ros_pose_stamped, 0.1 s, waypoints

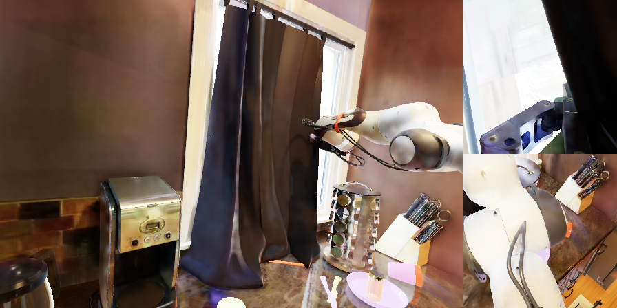R 831 -404 503, 85 -30 -44, 43 87 23, 0. Camera 50 619 538, 84 -54 -10, -54 -84 8
pose: {position: {x: 0.8311, y: -0.4043, z: 0.5029}, orientation: {x: 0.250, y: 0.811, z: -0.021, w: 0.529}}
gripper: {position: 0.0003}

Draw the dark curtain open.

pose: {position: {x: 0.8342, y: -0.2877, z: 0.5029}, orientation: {x: 0.193, y: 0.846, z: 0.014, w: 0.496}}
gripper: {position: 0.0000}
